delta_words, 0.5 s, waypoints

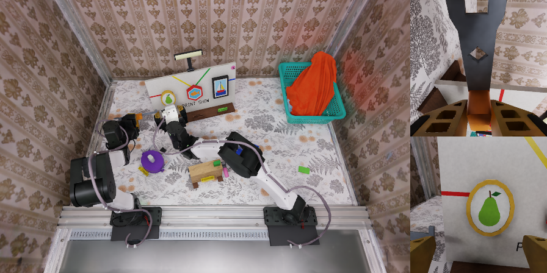R -182 811 593, -33 7 94, 94 -4 33, 82. L -331 818 560, 11 31 94, -6 -95 32, 18. Camera 949, -2 87 49, 100 3 0

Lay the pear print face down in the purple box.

R left 1 down 2 away 39 tipaway 3 cw 4 tipleft 3 open 1 L left 5 up 24 away 25 tipaway 6 ccw 1 close 15
